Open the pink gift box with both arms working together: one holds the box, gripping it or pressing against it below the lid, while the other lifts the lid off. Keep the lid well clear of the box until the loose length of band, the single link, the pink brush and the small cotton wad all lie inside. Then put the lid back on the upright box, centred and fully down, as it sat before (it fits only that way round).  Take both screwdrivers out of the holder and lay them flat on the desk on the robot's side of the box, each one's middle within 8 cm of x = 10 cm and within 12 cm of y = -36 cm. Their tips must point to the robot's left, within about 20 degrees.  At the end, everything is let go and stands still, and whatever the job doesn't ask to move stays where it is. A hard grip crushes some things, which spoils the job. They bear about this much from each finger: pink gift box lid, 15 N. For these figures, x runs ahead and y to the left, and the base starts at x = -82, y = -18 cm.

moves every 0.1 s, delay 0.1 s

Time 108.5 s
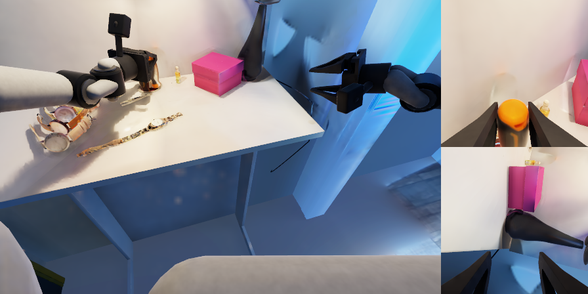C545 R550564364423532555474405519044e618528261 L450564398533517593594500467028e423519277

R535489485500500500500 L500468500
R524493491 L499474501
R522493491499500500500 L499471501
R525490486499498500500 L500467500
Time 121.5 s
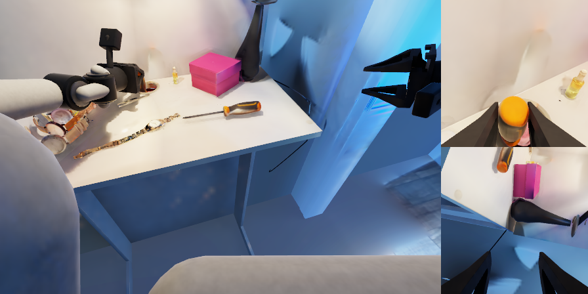C545 R572558352421533552473406519045e617516252 L439575396521532592598498478027e417526274

L501499502
L501497502
L503497503
L504498505
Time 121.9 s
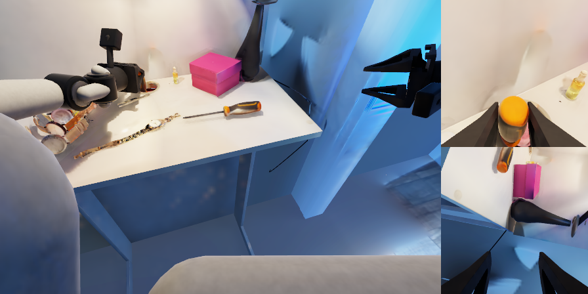C545 R573558352421533552473406519045e617516252 L439575396521532592598498478027e417526274

L505499506
L507498506
L506497504
L505496503
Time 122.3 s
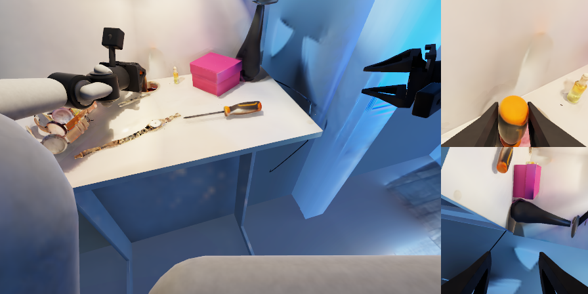C545 R572558352421533552473406519045e617516252 L440575398521532593598499478027e418527275

L504496502
L504496502
L504497502
L504497502
L503496501
L502497501
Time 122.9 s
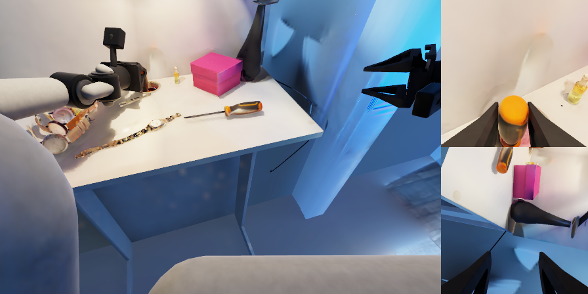C545 R572558352421533552473406519045e617516252 L440575398521531593598499478027e418527276

L500498501
L500498501
hold
hold
hold
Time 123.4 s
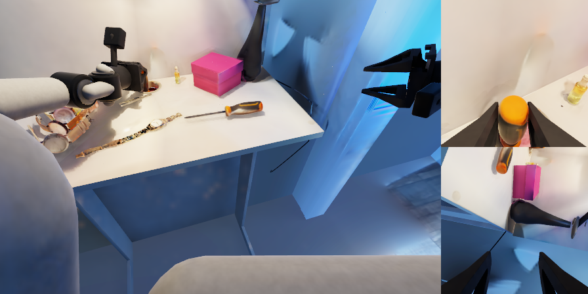C545 R573558352421533552473406519045e617516252 L441575398521531593598498478027e418527276

L501496500
L502493500
L501495500
L499492500
L499490500
L499489500
L500489500
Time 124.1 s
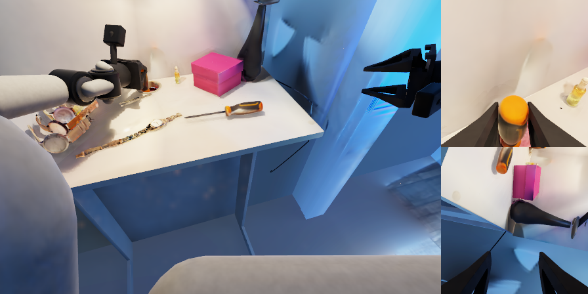C545 R573558352421533552473406519045e617516252 L441574399521531593598498478027e418527276

L500489500
L500490500
L499491499
L499490499
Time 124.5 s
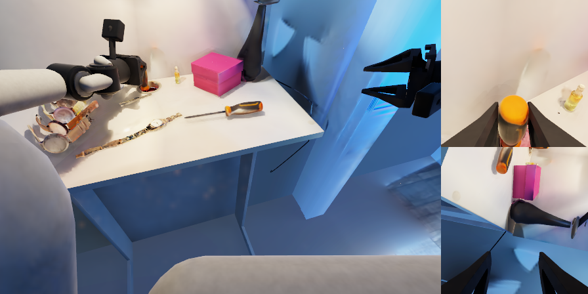C545 R573558352421533552473406519045e617516252 L441571399521531593598499478027e418525275

L499491499
L499494499
L499498499
L499498499
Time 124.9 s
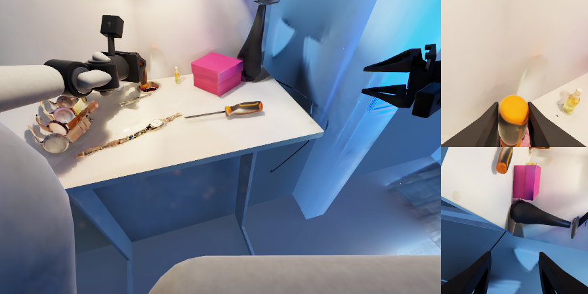C545 R573558352421533552473406519045e617516252 L441569399521531593598498478027e418525275

L499498499
L499498499
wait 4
L500491500
L500483500
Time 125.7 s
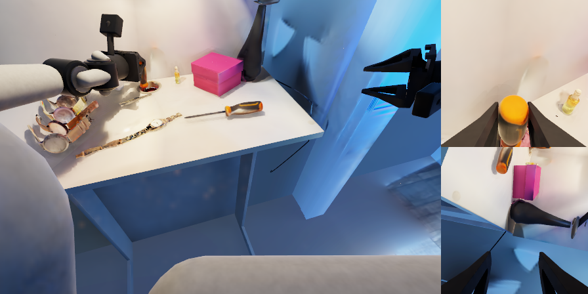C545 R573558352421533552473406519045e617516252 L441569399521531593598498478027e418524274

L500465500
L500453501
L499444502
L499445501
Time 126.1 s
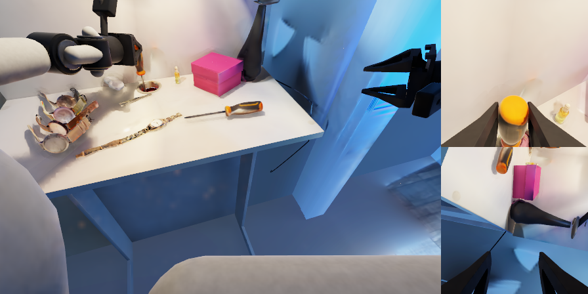C545 R573558352421533552473406519045e617516252 L441556399521532592598498479027e418519272

L500460500
L500472500
L499488500
L498495501
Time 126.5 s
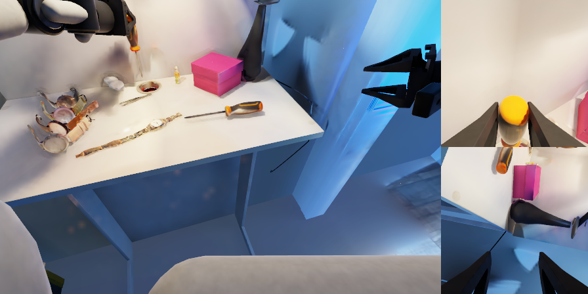C545 R573558352421533552473406519045e617516252 L442542399521531593598498478027e419513270

L498498501
L499498501
L499498501
L499498501
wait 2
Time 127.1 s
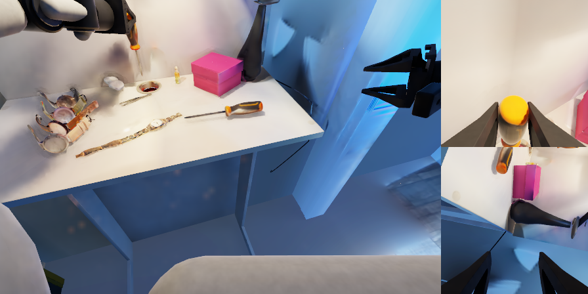C545 R573558352421533552473406519045e617516252 L442541399522531593597498478027e419513270

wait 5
L507502496498502503490
L514504492495504506490
L530507484491508513490
L546510477487512517490
L554511475486514519490
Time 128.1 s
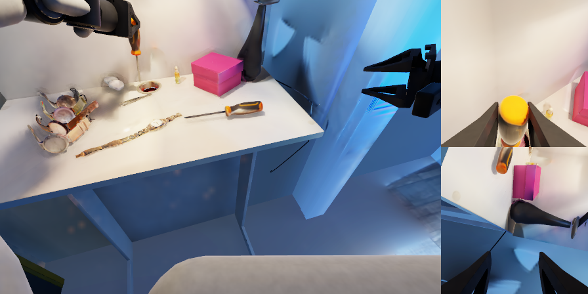C545 R573558352421533552473406519045e617516252 L447544394523544587596507472027e421510270

L553509475486514519490
L552510474486514519490
L553511474486515520490
L553511473486515520490
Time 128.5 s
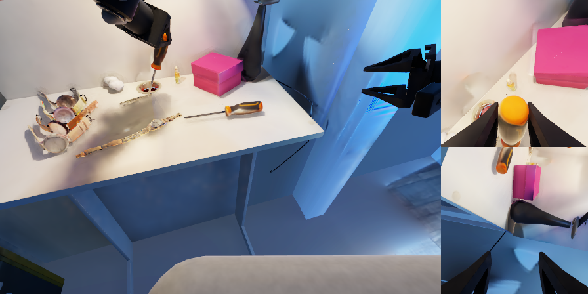C545 R573558352421533552473406519045e617516252 L467550384523567570584523451027e427505273

L553511473485514520490
L552512474485514520490
L552512475486514520490e536495528
L548513474486514520490e541495526
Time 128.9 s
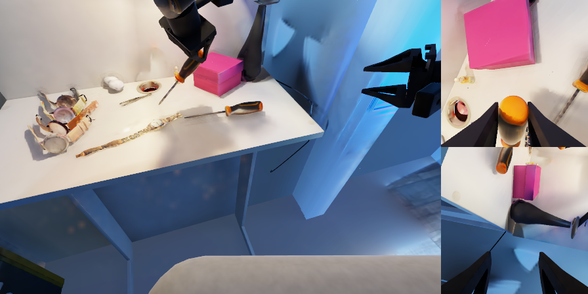C545 R573558352421533552473406519045e617516252 L488556373513586549564530429027e439501282

L551512474486514519490
L549512474486514520490
L550511474486514520490
L547513476487513518490
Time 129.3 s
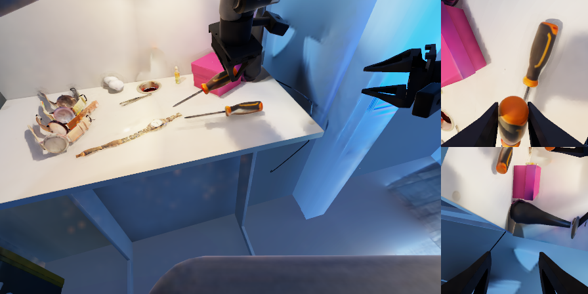C545 R573558352421533552473406519045e617516252 L507562362495596527541526413027e458498290

Re500500501 L529506487494508510490e545487494
L526508489495507510490e545491491
L512503496498503508490
L511501496500504503490
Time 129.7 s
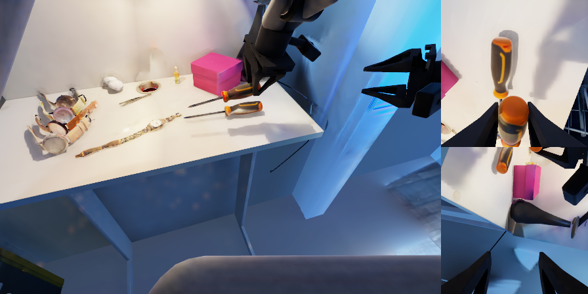C545 R573558352421533552473406519045e617516252 L518566356481597515528520406027e477494289

L503498499
L498498502
L500499501
L500499501
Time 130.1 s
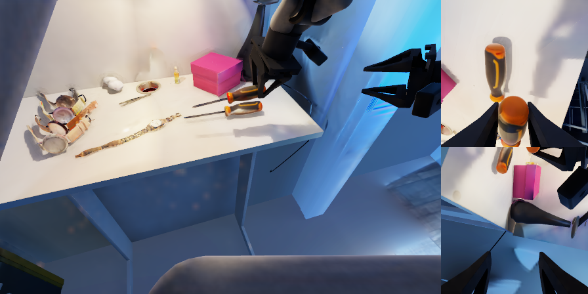C545 R573558352421533552473406519045e617516252 L519567355481597515526520406027e480494289

hold
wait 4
L494502498500500501490
L489506495
L488515493499499502490
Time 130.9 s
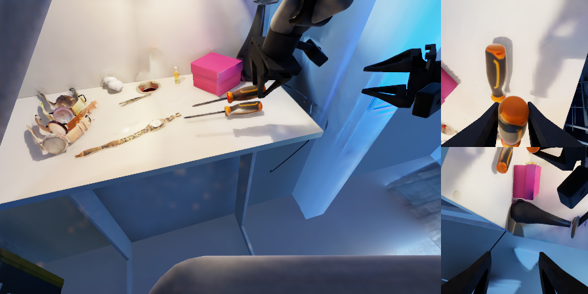C545 R573558352421533552473406519045e617516252 L519567355480597517525521406027e479494289

L492513496e499501501
L496508497e503500500
hold
L502496502
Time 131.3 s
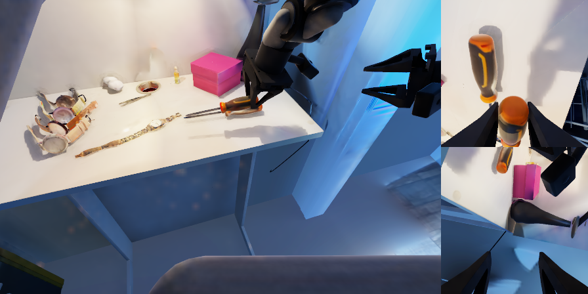C545 R573558352421533552473406519045e617516252 L516572352478596515525520405027e478495289

L500498502
L500498502
hold
hold
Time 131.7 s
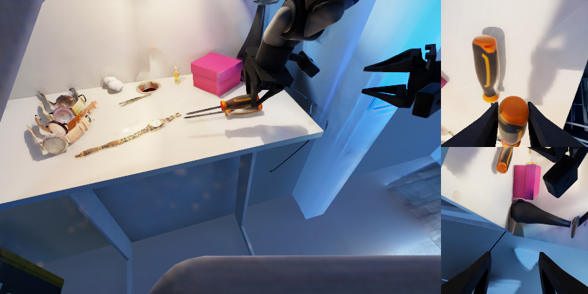C545 R573558352421533552473406519045e617516252 L516571353478596515525521405027e477495289

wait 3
L500505498500502496490
L499511496500503493490
L498520493499501494490
L498524493499500497490
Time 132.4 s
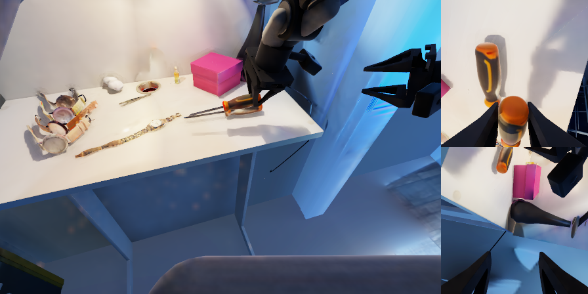C545 R573558352421533552473406519045e617516252 L517572353484597519524522405027e474495290

L501519493e498505504
L502515494e505501501
L500512498499500502490
L500506500
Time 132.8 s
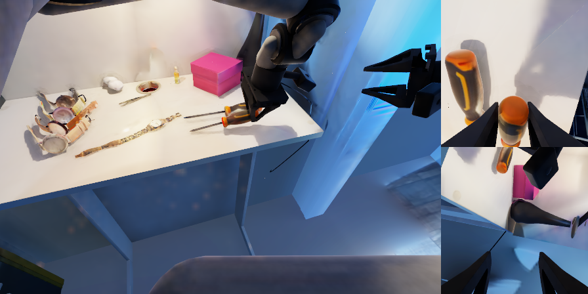C545 R573558352421533552473406519045e617516252 L517580351486598517524520405027e472498292

L500507498499499502490
L498508498
L497510498498499502490
L497509497e506499499
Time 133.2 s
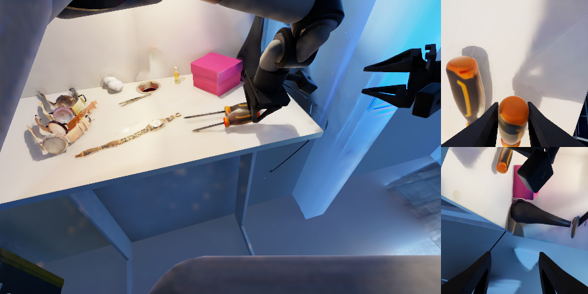C545 R573558352421533552473406519045e617516252 L518581352484597518523521405027e474499293

L497509497498499502506e507499499
L500508497
L501504498499500501521
L501503497499500500521
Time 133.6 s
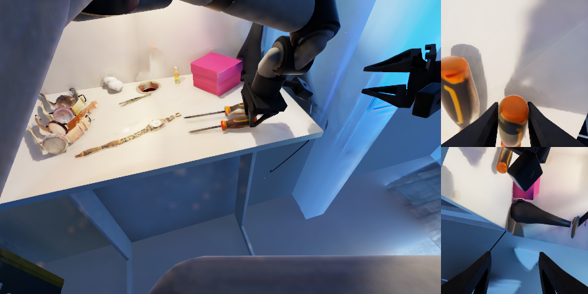C545 R573558352421533552473406519045e617516252 L517585352482597516524520405031e476500293

L500502498499500500513
L499502498
L499501498
L499501498
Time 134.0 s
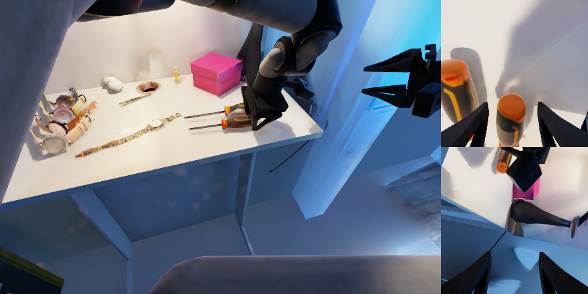C545 R573558352421533552473406519045e617516252 L517585351482597516524520405047e476500293

L499501499
L499501498
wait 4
L498493499500499498500
L497487497500499495500
L492476496500497491500
L491466496501496488500
L482462502501494482500
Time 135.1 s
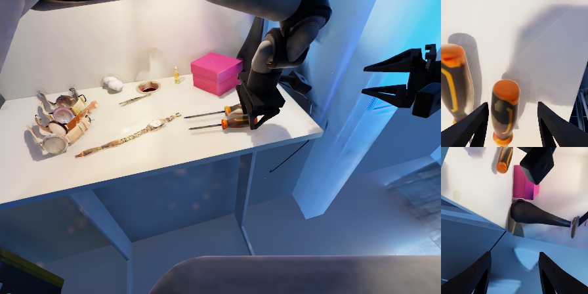C545 R573558352421533552473406519045e617516252 L515580349490599513528516405047e469497290

L477462506501493478500
L471463508500492477500
L473463506500493477500
L480472504500495482500
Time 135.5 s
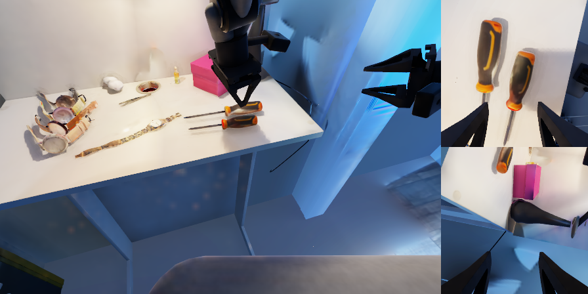C545 R573558352421533552473406519045e617516252 L508568351515598514539507408047e453492282

L486480503500496488500
L497490499500499494500
L501495498
L502498498
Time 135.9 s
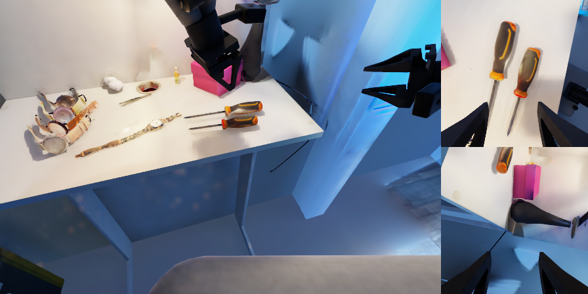C545 R573558352421533552473406519045e617516252 L501560352532593517545500411047e443492275

L502499499
L502499499
L502498499
L502498500
hold
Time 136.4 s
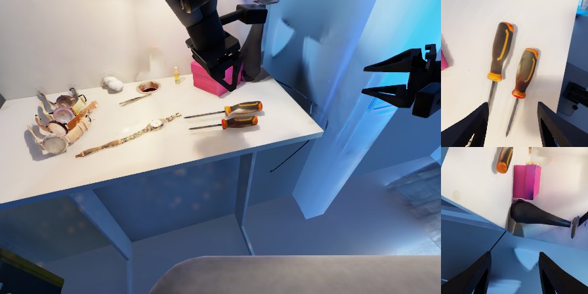C545 R573558352421533552473406519045e617516252 L502560352533593516545500410047e443492275

hold
hold
hold
hold
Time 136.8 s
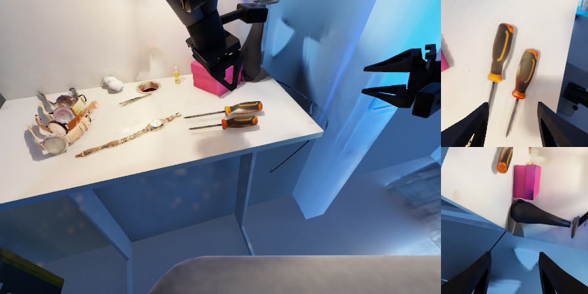C545 R573558352421533552473406519045e617516252 L502559352533593516544500410047e443492275

hold
hold
hold
hold
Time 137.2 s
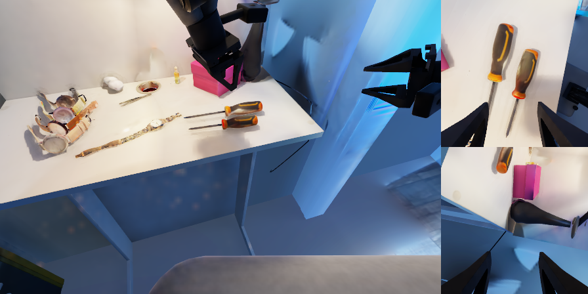C545 R573558352421533552473406519045e617516252 L502559352533593516544500410047e443492275

hold
hold
hold
hold
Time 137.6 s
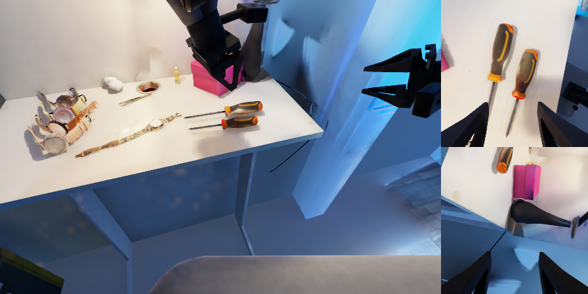C545 R573558352421533552473406519045e617516252 L502559352533593516544500410047e443492275

done
